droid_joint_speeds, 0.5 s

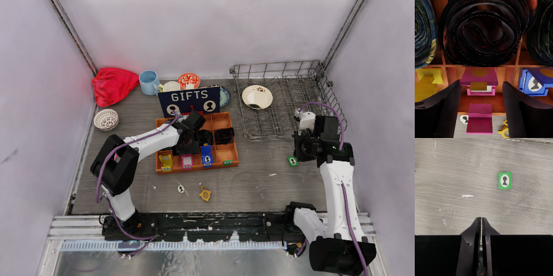R joints -9 54 56 -59 -10 -15, 214 -313 195, 56 9 -82, 18 -98 1, 0. L joints -40 104 69 -41 -14 -43, 287 97 60, 34 5 -94, 11 -99 -1, 51. Camera -167 -5 978, 50 1 -87, -1 -100 -2

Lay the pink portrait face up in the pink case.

[0.00, 0.00, 0.00, 0.00, 0.00, 0.00, 1.00, 0.29, -0.09, 0.32, -0.38, 0.13, 0.35, 0.22]
